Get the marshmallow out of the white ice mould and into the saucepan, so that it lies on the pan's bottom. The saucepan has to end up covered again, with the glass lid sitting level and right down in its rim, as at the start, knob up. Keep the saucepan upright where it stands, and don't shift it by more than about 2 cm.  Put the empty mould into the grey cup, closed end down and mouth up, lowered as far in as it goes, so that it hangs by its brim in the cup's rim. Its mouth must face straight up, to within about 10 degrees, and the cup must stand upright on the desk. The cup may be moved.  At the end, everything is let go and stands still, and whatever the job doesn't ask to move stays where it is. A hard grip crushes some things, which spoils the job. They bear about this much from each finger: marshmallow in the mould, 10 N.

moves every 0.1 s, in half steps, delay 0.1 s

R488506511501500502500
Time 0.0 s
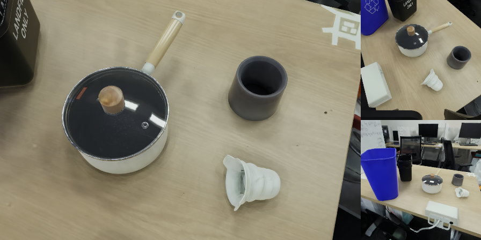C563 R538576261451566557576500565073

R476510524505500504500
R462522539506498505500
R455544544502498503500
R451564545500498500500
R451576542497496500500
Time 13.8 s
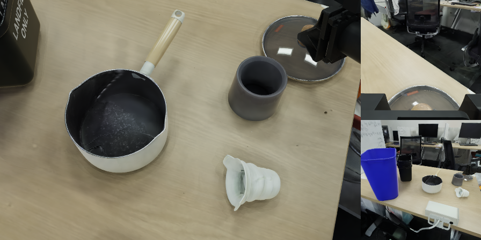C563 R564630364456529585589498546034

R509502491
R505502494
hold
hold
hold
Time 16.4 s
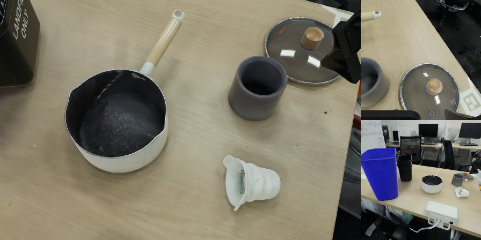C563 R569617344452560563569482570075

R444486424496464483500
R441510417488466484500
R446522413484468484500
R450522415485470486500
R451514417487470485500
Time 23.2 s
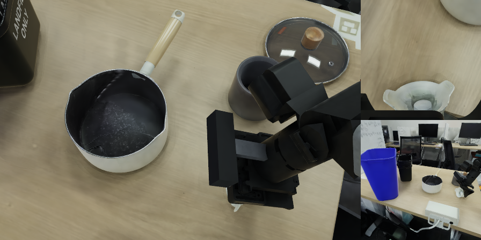C563 R532637290460592500499499600055

R497496502
R497496502
R497496502
R497496502
R497496502
R498496504
R500496503
R500496503
R500498503
R500498503
R500498503
R500498503
R500498503
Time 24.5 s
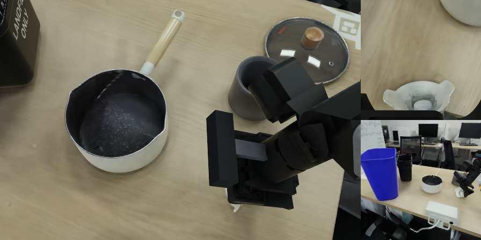C563 R532637290460592500498499600055

R500498503
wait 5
R500486500
R501474502
R498452504502502496500
R495434506505502494500
R478424521518502487500
R466418529529502479500
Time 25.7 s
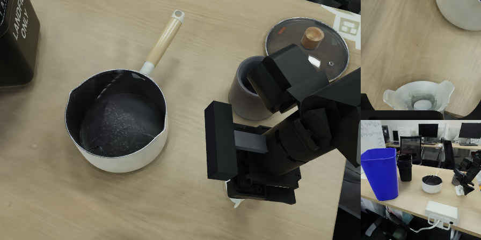C563 R531632291461592500497499600055

R455420534538506474500
R458428534540510470500
R463438538543516470500
R470454541544518469500
R474466540544520472500
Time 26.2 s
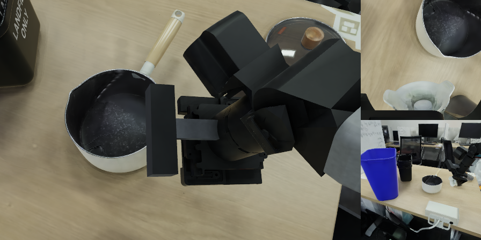C563 R517614298470593523494474596055

R473466538544520476500
R469458539547514484500
R464448540551510489500
R466454539551510486500
R466464539551514482500
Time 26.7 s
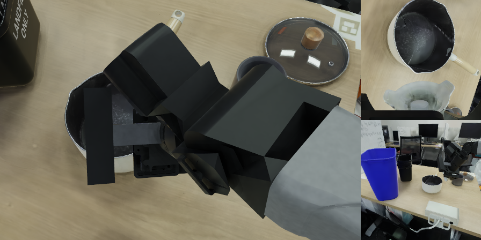C563 R507606304478585548495450586055

R470484538550518477500
R475502534548524474500
R484516526546530472500
R488516521548534474500
R489516512546534472500
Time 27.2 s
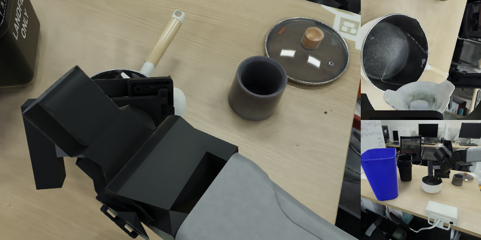C563 R495603311489565576496424565055

R489516505548532471500
R497516510530514467500
R508516514510498461500
R515508521494484463500
R513502525484476467500
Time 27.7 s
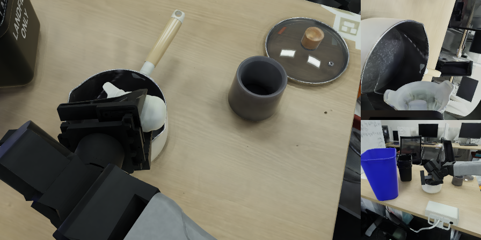C563 R489609312503551586486415551055

R513504525482474471500
R511504526484476477500
R509506523486478480500
R507504517486476480500
R505502514489476481500
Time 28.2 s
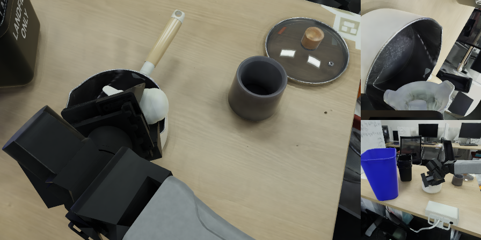C563 R489611315498559581465424555055

R506500513491476480500
R508500511492476479500
R511498512495476479500
R511494512495476479500
R511484512498478480500
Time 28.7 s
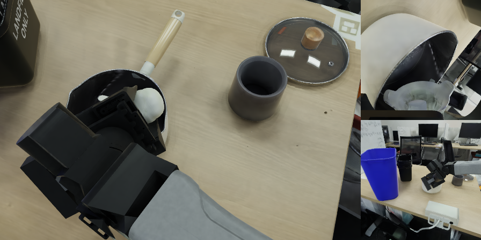C563 R487614317492564576450431553055

R508470511502478482500
R508470511502478482500
R509470509501476480500
R510468510502476482500
R512470511503478483500
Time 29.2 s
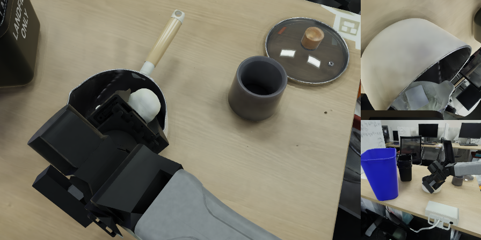C563 R485617318488567573432441544055

R512470511503480483500
R515468507504486488500
R516466506503494493500
R518466505
R519466506
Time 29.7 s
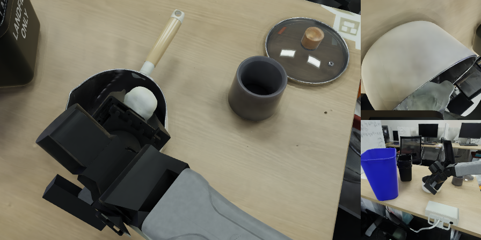C563 R484618319485568572424446536055

R521466505
R521466505
R518468505
R512476504
R506492498
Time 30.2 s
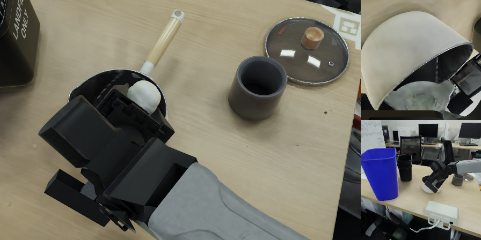C563 R486614320485568572424445535055

R504506495
R502514496
R500510497
R499506498
R499506498
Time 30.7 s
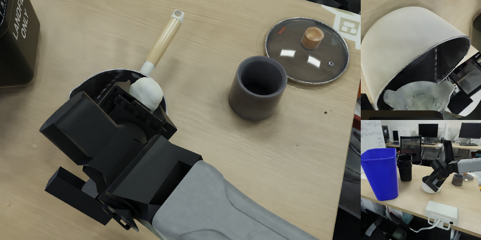C563 R486613320485568572424445536055

R500506500
R500506500
R500506500
R500506500
R500506500
R500506500
R500506500
R500506500
R500506500
R500506500
R500506500
R502504499499508506500
R505502497499516513500
R509496496501528522500
R509488496502538530500
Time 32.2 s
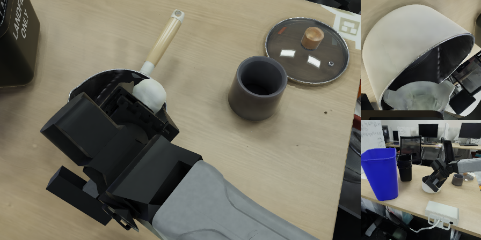C563 R488613319487568572425446538055

R507484495505544535500
R504488492508546539500
R500494486512546538500
R496498481514544537500
R494498477520544535500
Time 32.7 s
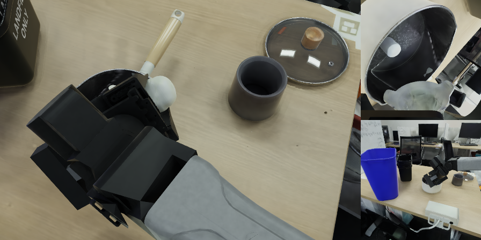C563 R492609318496564577450432554055

R494496477524544534500
R494492477529542534500
R494490477532540531500
R495486479534538535500
R499486481533536536500
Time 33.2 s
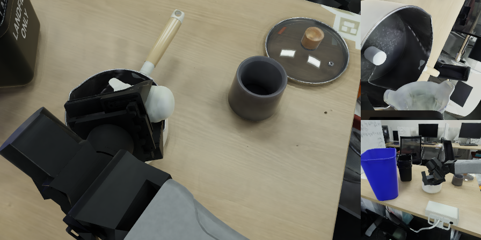C563 R492607314505551586477417551055

R509486489526530540500
R521490495520524542500
R534476503511514546500
R541438513509504555500
R542408522510498564500
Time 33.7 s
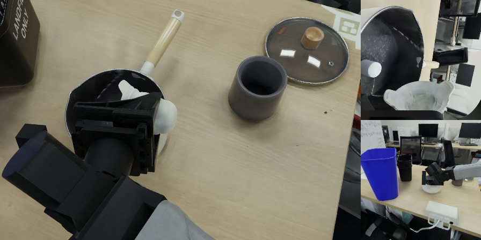C563 R494611312508541591504409541055

R546402531512494565500
R544426528511490561500
R539458521511484554500
R531484513513482547500
R530494511515482543500
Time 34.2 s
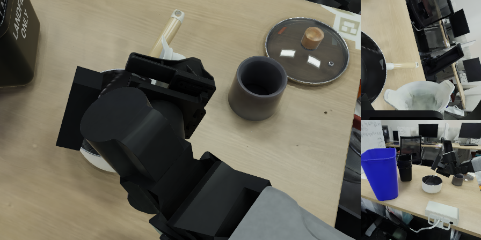C563 R505598318492529595540413530055

R530490508517484542500
R531480510519484545500
R532468511521484547500
R531464513522482548500
R528464512520480549500
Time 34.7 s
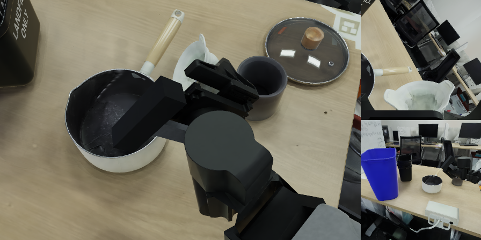C563 R514600321481511598562424521055

R524470510517478549500
R521474512513476550500
R520476515511474551500
R522482521508474553500
R524492524504474554500
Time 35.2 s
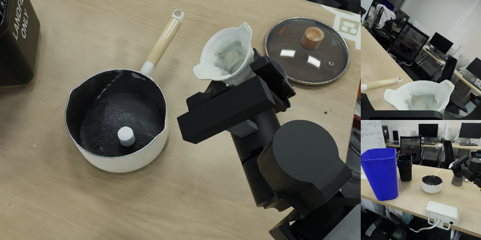C563 R523598325474493596581444518055

R522512528495474552500
R518530529488472550500
R504540517486476536500
R499546513486476532500
R498540511487478531500
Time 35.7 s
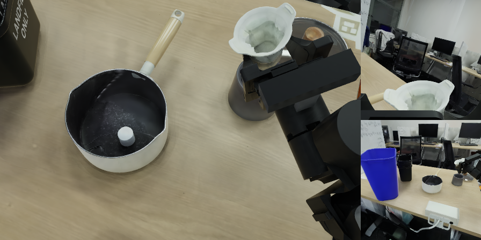C563 R531597332470485594592471524055

R500536510488480528500
R500530507491484521500
R500522507493486517500
R496518505494486516500
R499520506494488516500
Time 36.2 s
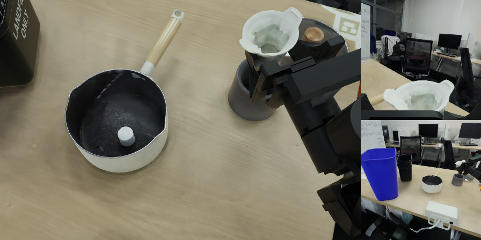C563 R533602334466485593594485532055

R499518506496490512500
R499518506496490512500
R500516507495490513500
R503516508495490513500
R500512507497490510500
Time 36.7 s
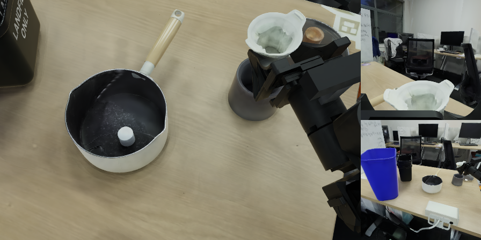C563 R535603335465485593594492534055

R495510503499492508500
R490506502501492504500
R488506501501492504500
R490506502501494502500
R491506501501494502500
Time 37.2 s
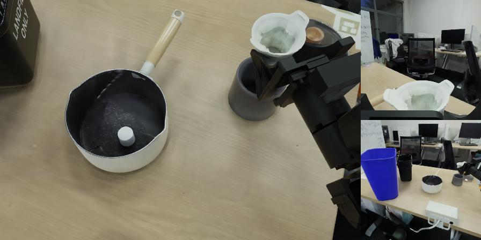C563 R536604335465486592593496535055

R492504503
R495496503
R498490504
R499488506
R501492504
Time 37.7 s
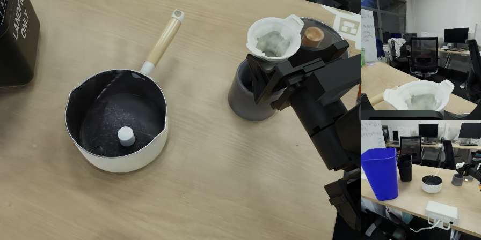C563 R534606335462486591592497538055

R502496503
hold
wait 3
R500516500
R501530502
R501548502
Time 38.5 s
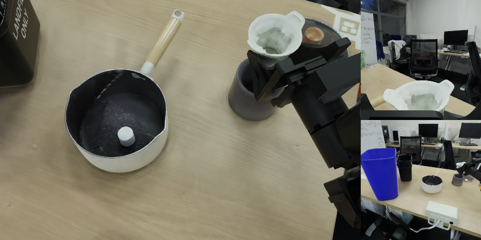C563 R535605336462484591592497538055

R500556500
R500546500
R500534500
R500520500
R500516500
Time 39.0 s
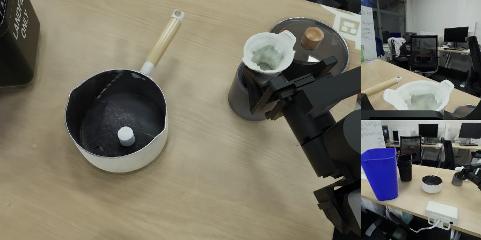C563 R535615336462486591592497538055

R500512500
R502508499
R499500498489500491514
R500496500478500483508
R502482499472502478500
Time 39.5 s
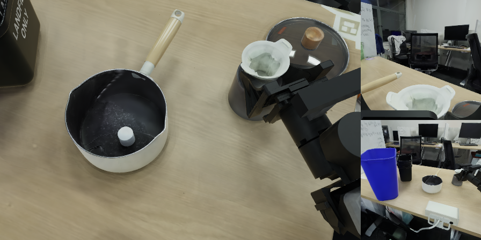C563 R534619336461490592592496539064

R504476495473504475495
R504472492474504474507
R508470490477506470507
R515468482482506474505
R516468474488506476500
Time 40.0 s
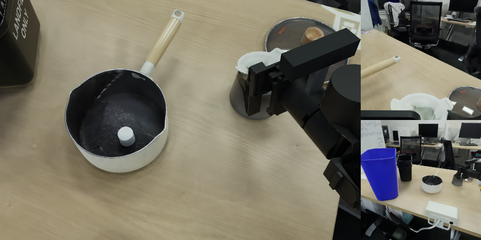C563 R536620335463520591591492540075

R517468461496504483500
R518468453502502489500
R520472442504502492500
R517476441504500495500
R514478446504500495500
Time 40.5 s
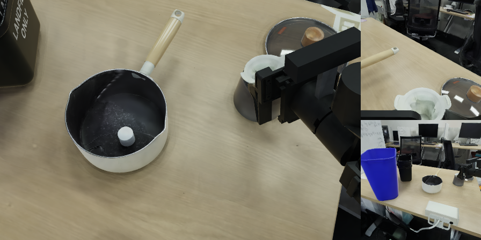C563 R539618329466527590592488538074

R510478451
R507480461
R506486464
R506490464
R507490461
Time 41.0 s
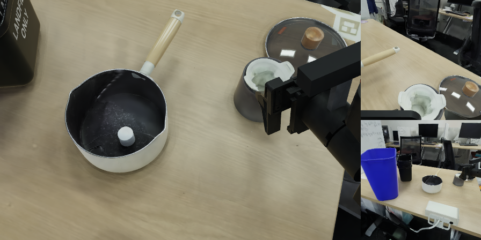C563 R541617325466526590592488538074

R507488461
R507488461
R505488465
R503490469
R500490473
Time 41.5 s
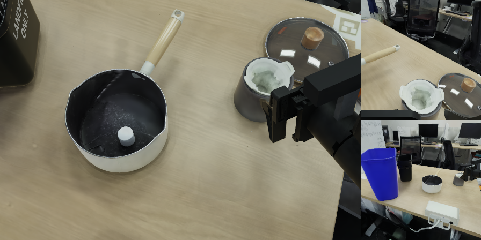C563 R543617322466526590592488538074

R500490476
R500488476
R501488477
R500488483
R501494492
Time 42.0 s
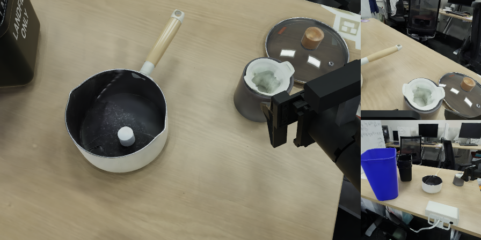C563 R542615320466526590591486539074

R503504493
R502508496
R500506497
hold
hold
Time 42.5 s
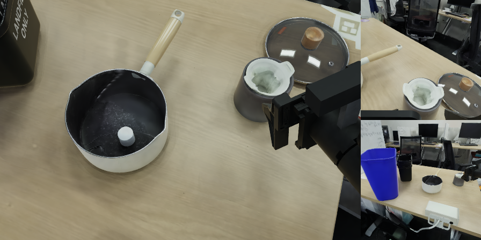C563 R543615319466526591591485538074

R498482501
R498464501
R508440519498500501500
R515420538498500501500
R529422565495500503500
R543430582496500505500
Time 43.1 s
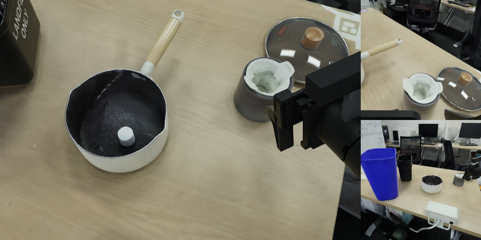C563 R544613318468536587591485539074

R557446587495498506500
R556468583493496507500
R550496578491492509500
R547520574491488509500
R543540572491488509500
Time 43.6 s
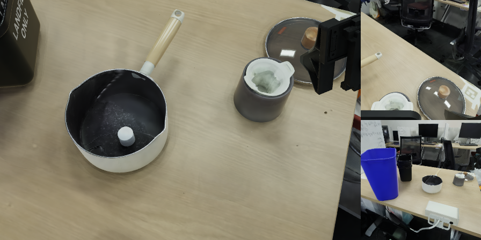C563 R557602333469539587592490538074

R542548571495486511500
R537558567499488508500
R531562559500488510500
R521550547500490507500
R515544538502490506500
